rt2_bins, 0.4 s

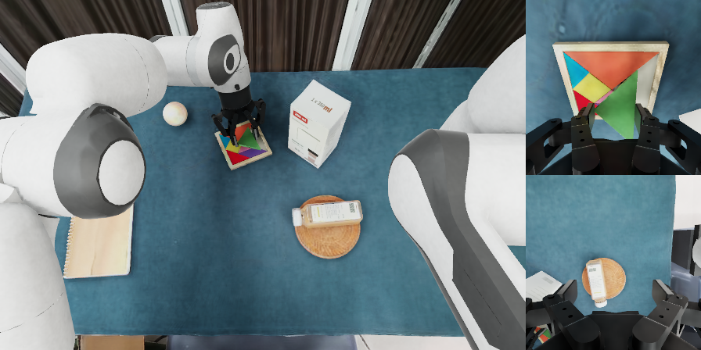R 330 -257 319, 0 -2 -100, -100 3 0, 85. L 592 56 47, -38 -15 -91, 40 -92 -2, 45. Camera 118 -16 871, 41 2 -91, 3 -100 -2

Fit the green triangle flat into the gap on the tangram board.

0 128 128 128 128 128 128 0 131 126 127 128 128 129 196
